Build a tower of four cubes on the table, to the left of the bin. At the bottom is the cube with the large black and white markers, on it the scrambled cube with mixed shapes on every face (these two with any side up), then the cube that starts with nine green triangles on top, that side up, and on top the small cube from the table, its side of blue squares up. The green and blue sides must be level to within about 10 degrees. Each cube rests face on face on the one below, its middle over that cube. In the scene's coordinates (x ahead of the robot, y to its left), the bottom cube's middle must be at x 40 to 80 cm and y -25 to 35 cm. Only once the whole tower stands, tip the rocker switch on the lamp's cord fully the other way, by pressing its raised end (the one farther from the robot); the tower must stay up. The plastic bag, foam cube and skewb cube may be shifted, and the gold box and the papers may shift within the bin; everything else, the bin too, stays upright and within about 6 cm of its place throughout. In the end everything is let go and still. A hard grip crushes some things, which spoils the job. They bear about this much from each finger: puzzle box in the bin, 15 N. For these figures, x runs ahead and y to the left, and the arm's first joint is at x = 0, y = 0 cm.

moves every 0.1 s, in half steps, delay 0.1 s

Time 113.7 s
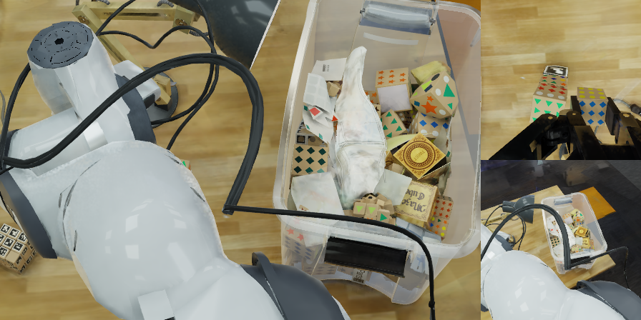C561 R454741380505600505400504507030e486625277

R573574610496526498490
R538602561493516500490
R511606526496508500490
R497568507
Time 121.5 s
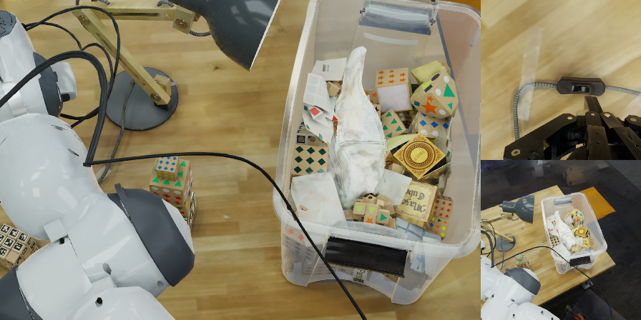C561 R405794416499600497413501550000e455684317

R494478509504506500500
R494480506504506500500
R495484503
R498488501
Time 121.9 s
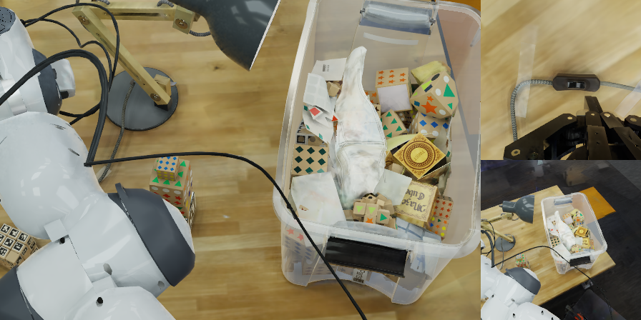C561 R405793417499600499414500551000e455684317

R499492498
R502498496
R504500495
R507502496
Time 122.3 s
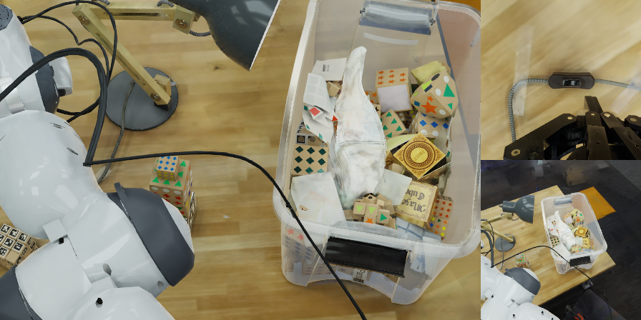C561 R404791417498600499415499552000e455684317

R508502497
R508500497
R507500500
R506498501
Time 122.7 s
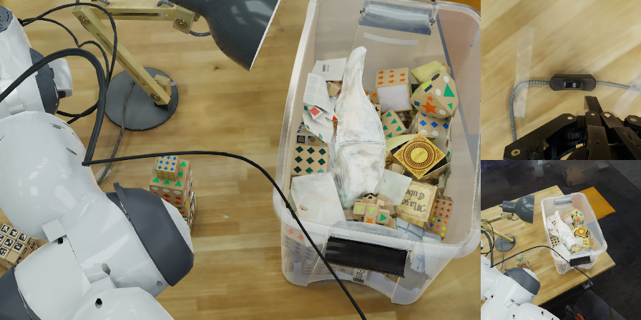C561 R404791417498600499415499553000e455683317

R504498502
hold
hold
hold
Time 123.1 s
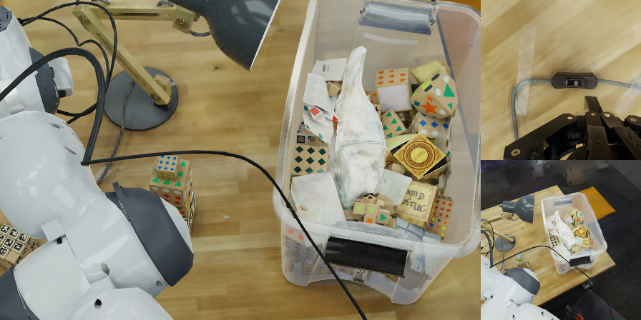C561 R405791417499600500415499552000e455683317

hold
R496516493
R490532487
R489542486
R488548489
R491546496
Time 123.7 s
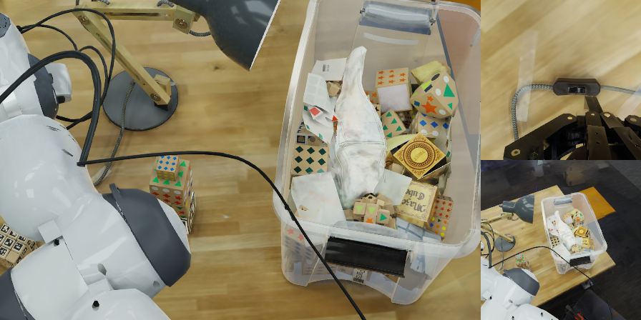C561 R404794414500600499415500552000e454683316

R492544503
R495540508
R494536509
R492532510
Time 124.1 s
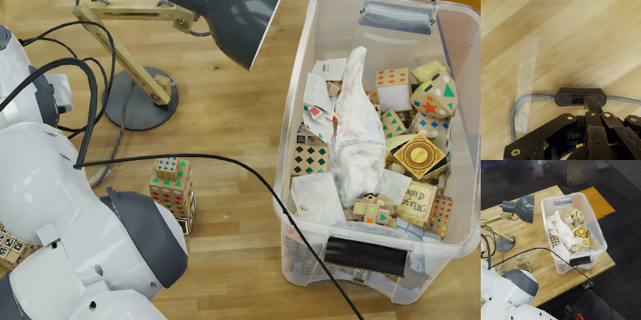C561 R404799413500600499415501552000e453685316

R490528511
R489522512
R490518514
R489516512
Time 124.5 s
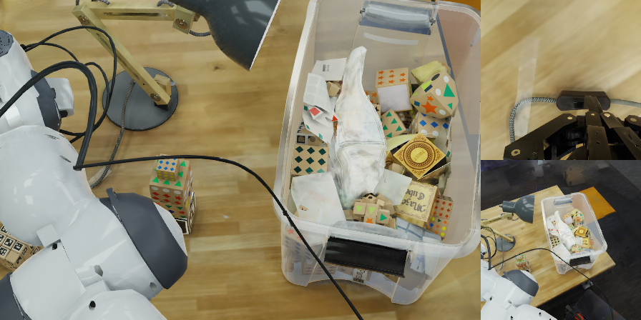C561 R404801413501600499415501552000e453686316

R489516512
R489516512
R489516512
R489514512
R490512511
R494512509
R498510504
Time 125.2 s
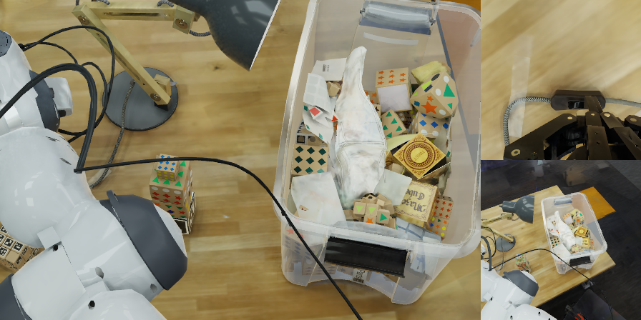C561 R403801415500600500415500552000e453688317

R500510500
R502508496
R504508495
R504508495
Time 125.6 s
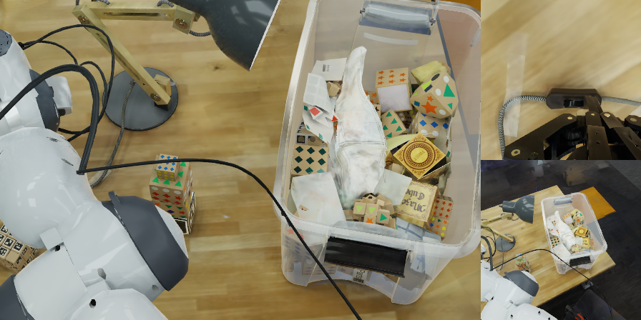C561 R403801416499600501415499552000e453689317

R504508495
R504508495
R504508495
R504508495
R504508495
R504482495
R503456493
R507422489497500499540
R510388482497500499540
R515376474497500499540
R523378465496500498540
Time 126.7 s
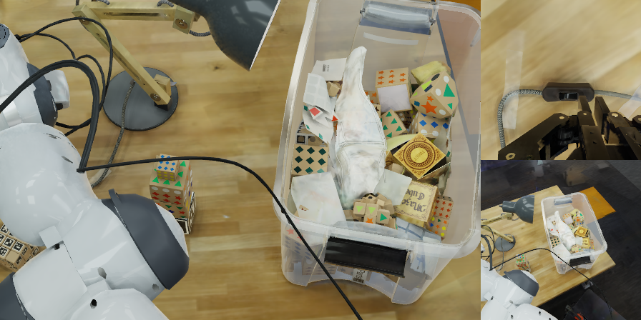C561 R402796417498600502415498552019e453686317

R525410461495498496540
R524440459495498496540
R520464464495498496539
R518476468495498496527
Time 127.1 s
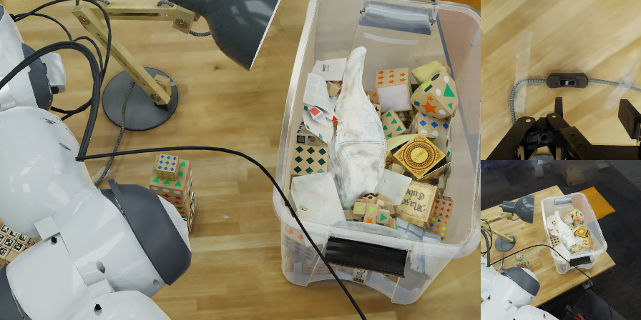C561 R402785416498600501415497553073e454677315

R516478473497496495514
R514474477
R512474478
R513480480
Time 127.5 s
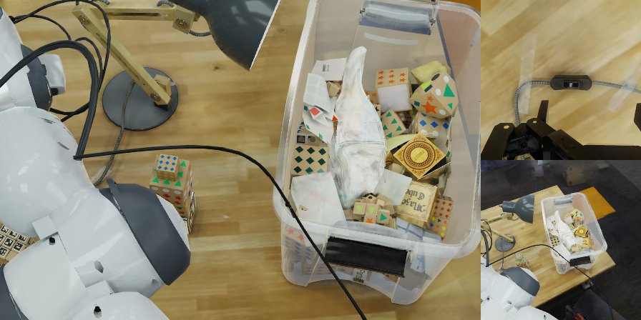C561 R403784414498600501415498552088e454675314

R515492483
R513502487
R510510494
R504510500
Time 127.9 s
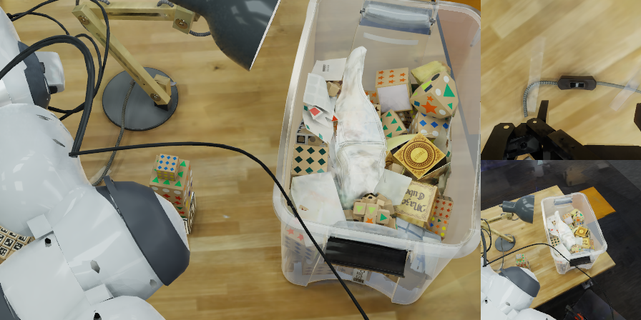C561 R404781412500600500415500552088e455672313

R498508504
R495502508
R494502509
R494502509
R494502509
R494502509
R494502509
R495502508
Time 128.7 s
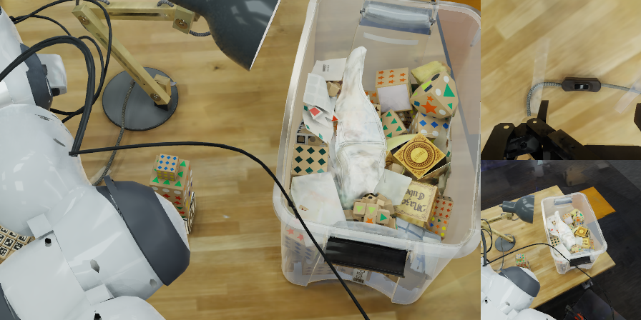C561 R405782411500600499414500552088e455671313

R496504505
R498506504
R498506504
R499504503
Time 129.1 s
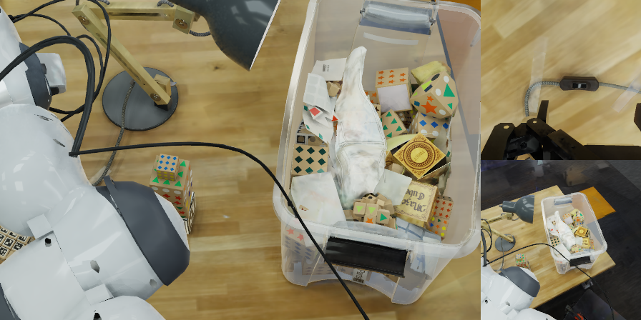C561 R405782412500600500414500552088e455672313

hold
hold
hold
hold
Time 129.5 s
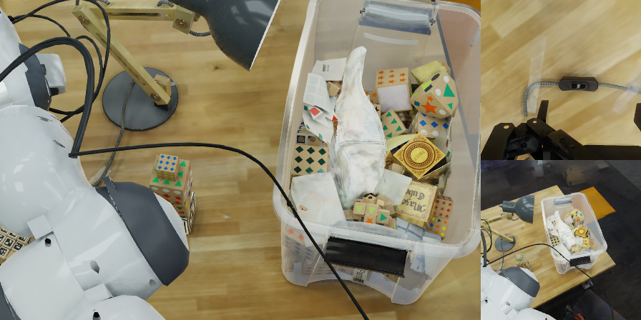C561 R404783412500600500414500551088e454673313

hold
hold
hold
hold
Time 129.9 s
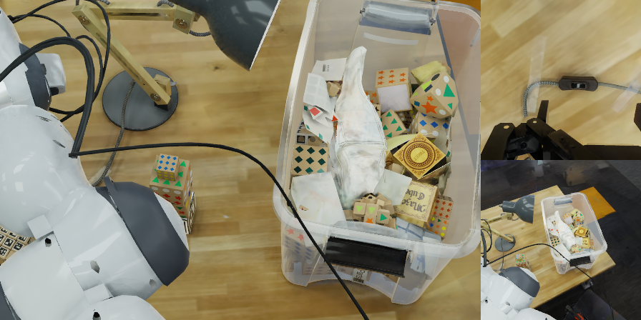C561 R404783412500600500414500551088e454673313

hold
hold
hold
hold
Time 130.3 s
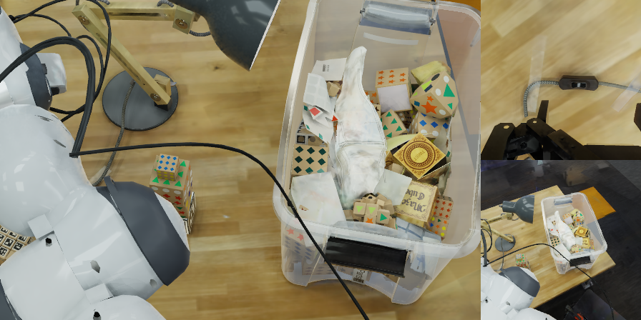C561 R405783412500600500414500552088e454673313

hold
hold
hold
hold
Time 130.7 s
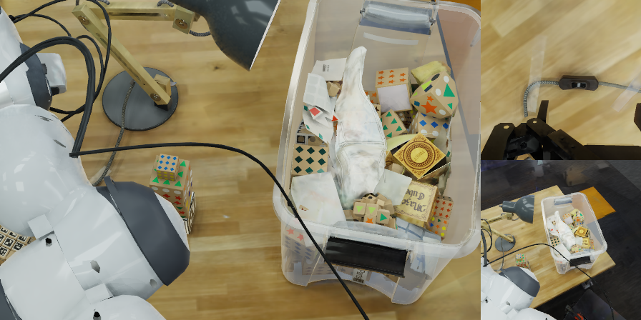C561 R405783412500600500414500552088e454673313

done
